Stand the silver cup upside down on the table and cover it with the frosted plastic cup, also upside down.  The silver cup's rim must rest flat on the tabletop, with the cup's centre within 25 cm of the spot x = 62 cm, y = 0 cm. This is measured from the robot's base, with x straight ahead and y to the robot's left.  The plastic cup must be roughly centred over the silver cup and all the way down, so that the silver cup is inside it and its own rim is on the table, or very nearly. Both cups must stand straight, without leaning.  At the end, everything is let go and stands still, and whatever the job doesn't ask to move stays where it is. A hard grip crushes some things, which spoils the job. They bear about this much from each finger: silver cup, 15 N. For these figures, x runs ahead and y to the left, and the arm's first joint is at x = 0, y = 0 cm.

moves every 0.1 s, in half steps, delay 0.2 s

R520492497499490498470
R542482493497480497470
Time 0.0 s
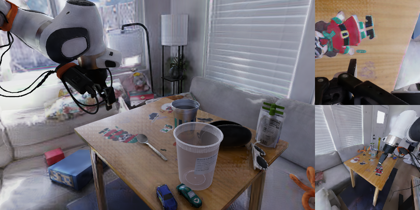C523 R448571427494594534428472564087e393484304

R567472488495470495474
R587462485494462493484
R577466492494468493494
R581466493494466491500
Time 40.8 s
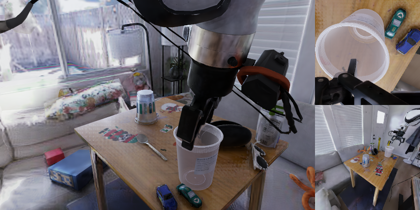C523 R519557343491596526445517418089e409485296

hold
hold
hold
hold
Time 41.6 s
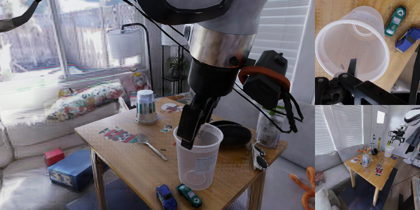C523 R519556344490596525446516417087e409485298

R491532513502500499460
R488544518502500499461
R491540515501500498471
R495540514501500498481
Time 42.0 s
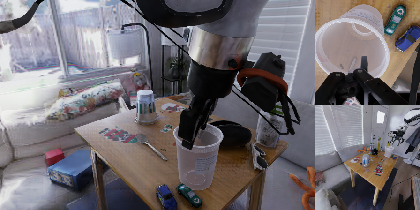C523 R517559345488596525446515417055e409485298

R497536513501502496491
R499534513
R499532513
R498526509
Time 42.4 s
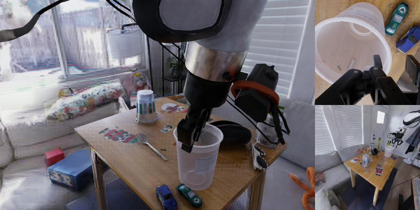C523 R516563346488596525447515417036e409485298

R500524508
R500524508
R501526510
R501524510
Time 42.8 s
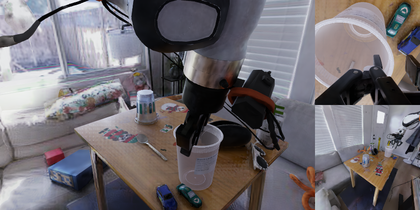C523 R516566347488596525447515417036e409485298

R500520508
R500514508
R502510508
R502510508
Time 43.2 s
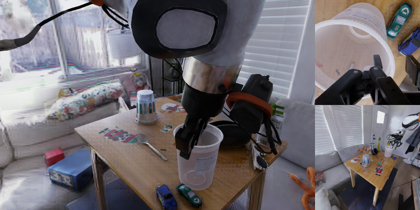C523 R516567347488596524447515417036e409485298

R502510508
R500508506
R497504505
R497500503
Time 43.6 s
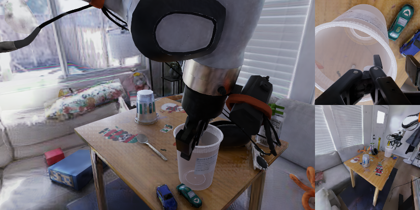C523 R516569348490596525446516417036e409485298

R497496503
R496494501
R496494501
R496496501
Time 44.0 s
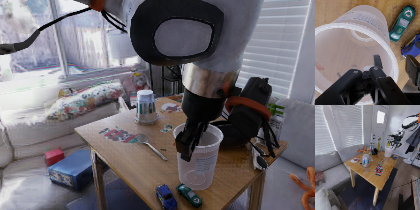C523 R516569348490596525446516417036e409485298

hold
hold
hold
hold
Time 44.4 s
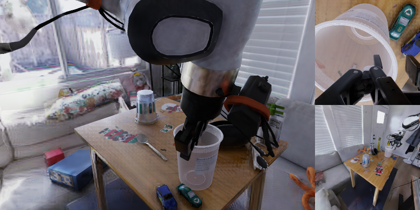C523 R516568348490596526446517417036e408485297

hold
hold
hold
hold
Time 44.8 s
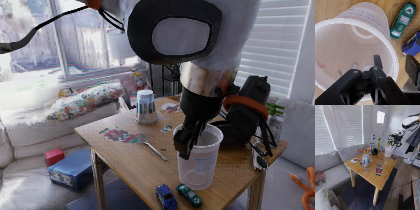C523 R516568348490596526446517418036e408485297

R501502498500500500464
R501500498500500500464
R501500498500500500468
R501500498500500500478
R501500498500500500488
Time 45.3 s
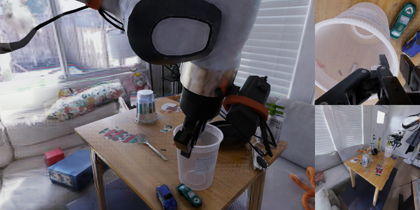C523 R516568348490596526446517418012e408485297

R501500498500500500495
R501500498500500500495
R501500498500500500495
R499480498
R500460500
R485442514495498495495
R470428527491498490495
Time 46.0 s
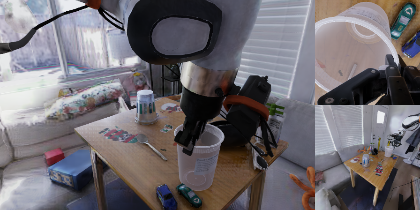C523 R516568348491596526446517418005e408485296

R448438545487500481495
R430452558483500475495
R428470556485500475495
R426484557487500473495
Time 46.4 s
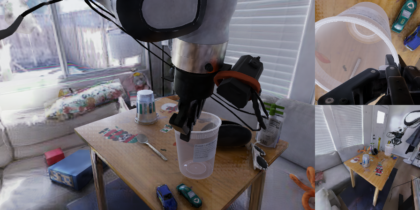C523 R512559353498598520447516417005e404486293

R427492552486502471495
R428496550485502469495
R427498552483502467495
R427498552483502467495
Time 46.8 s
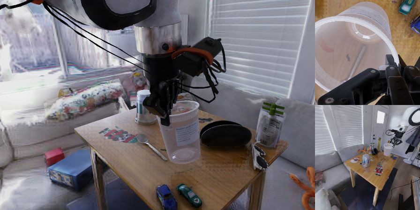C523 R502557363511599512450516415005e396486287

R430498550483504467495
R434500548483504465495
R436502548483504465495
R443504544483504467495
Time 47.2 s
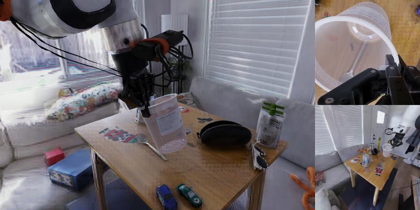C523 R490556373526596503452516414005e390487285

R443512544481504466495
R446518545480504464495
R454520539481504468495
R455524541479504468495
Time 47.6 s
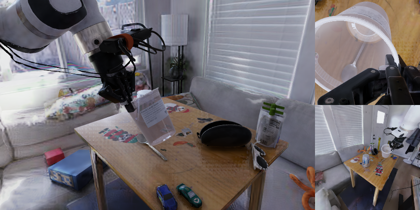C523 R480557382542591494454515413005e386488286

R458528544479504466495
R465528538478506471495
R462532543477506469495
R458532546475506467495
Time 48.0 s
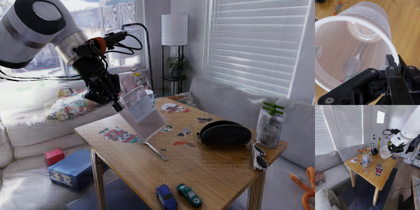C523 R471560390556582487457516411005e383487291

R466526542478506471495
R461526550475506469495
R459524556475508467495
R465520555478508471495
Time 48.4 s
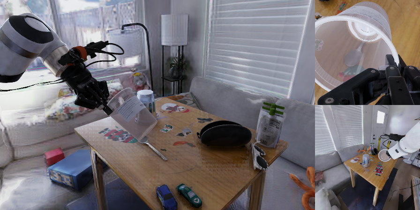C523 R463565396568570479459513410005e384485299

R461526562478508471495
R458528567478508471495
R463526562479506475495
R457538565479506475495
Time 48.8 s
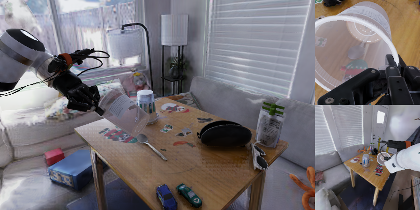C523 R455567402579555472460511409005e389485311

R457544563479506475495
R463540555484506479495
R468548550488506485495
R475546540489508489495
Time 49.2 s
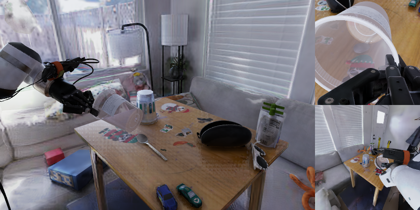C523 R448572409585541467461508408005e396486326

R482542532491508488495
R486532524492506492495
R489530520494506493495
R490524515495504495495
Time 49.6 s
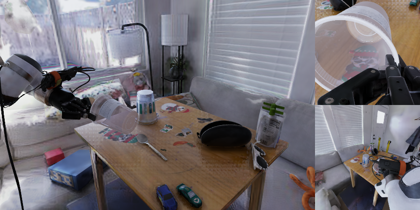C523 R445578414587535465460507409005e401490338

R491520513497504495495
R492518510497504497495
R494516510497504497495
R496516507497504497495
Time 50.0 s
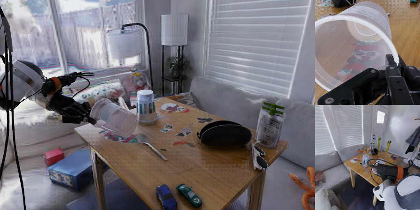C523 R444582415587533464460506409005e403492344

R498518507497504497495
R497514505497504497495
R499508504
R499506504
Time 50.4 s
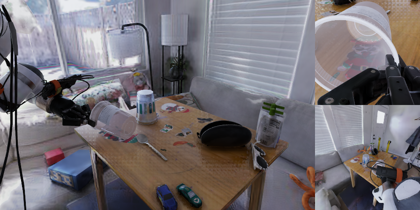C523 R444584416588532464460506409005e404493346

R499504504
R499504504
R499504502
R499504502
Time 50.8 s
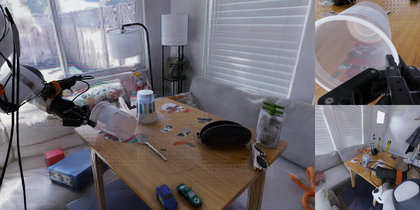C523 R444585416588531463459506409005e404494347

hold
hold
hold
hold
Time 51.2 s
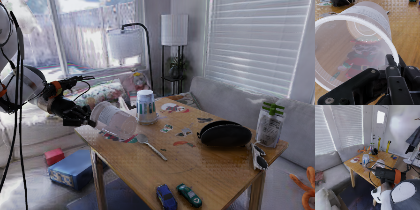C523 R444585416587530462458506409005e405495348

hold
R499502498501500502540
R499502498501500502540
R499502498501500502540
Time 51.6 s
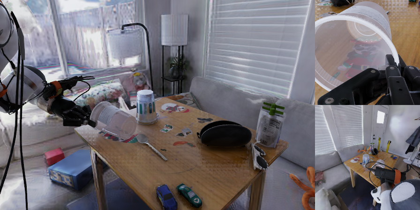C523 R444585416587530462458506409008e405495349

R501500498501500502540
R487492507504502507540
R474486517508502514540
R464468522515504525540
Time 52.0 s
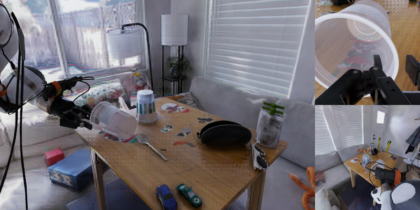C523 R442585417587532462458506409050e405495348

R463452524519504532534
R475426517520502538525
R487408507523502541515
R498400501524500543506
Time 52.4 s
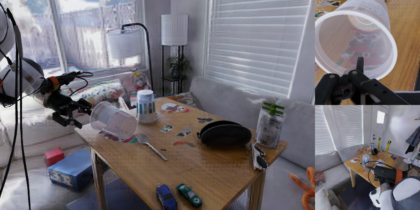C523 R437581421580548463454508411086e403492342

R504396493524500543500
R515410488524498543500
R525424485524498545500
R545448482524496545500
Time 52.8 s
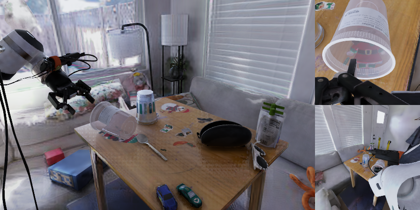C523 R436569422567567468450509414089e398487331

R560468476526496543500
R569482471526496543500
R570490467524496543500
R570492467524496543500
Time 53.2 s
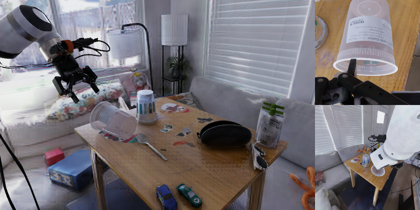C523 R443563421549584477447508416089e394485320

R568492469526496543500
R567492472528494542500
R565492472528494542500
R560494476528494542500
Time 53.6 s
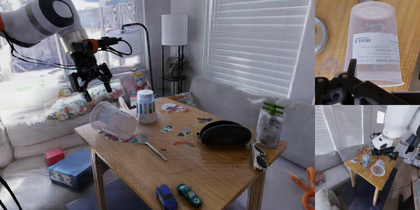C523 R454563418527595488444506418089e394484314

R555500479528494542500
R545510484528494542500
R539518490528492542500
R532530498528492542500
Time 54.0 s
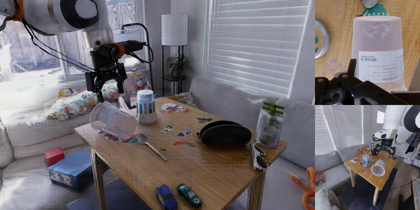C523 R463563414505600500442503419089e397484312

R528536503527492538500
R522532505522492529500
R518526506519492524500
R514520505518492520500
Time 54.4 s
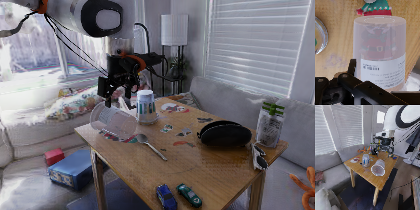C523 R467567413484598512442500419089e401484313

R512514505515494519500
R513512503515494519500
R511506501512494513500
R510504499512492513500
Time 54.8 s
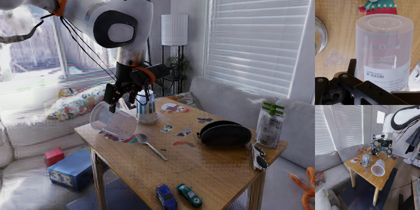C523 R469571413474595518442500419089e405484315

R508504500512492513500
R508502500512492515500
R508500500509492512500
R506496500506492509500
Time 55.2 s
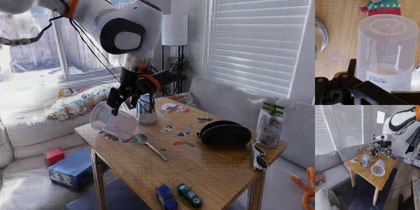C523 R470573413468592522442499419089e407485317

R504492501505492505500
R502490501505492503500
R502488499505494503500
R500490500505494503500
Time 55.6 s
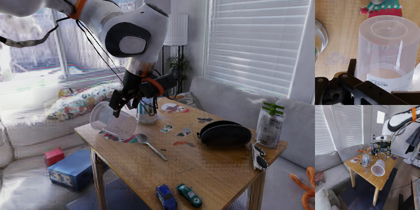C523 R471574413466591523442499418089e409485317

R502492499504494501500
R502496499
hold
hold
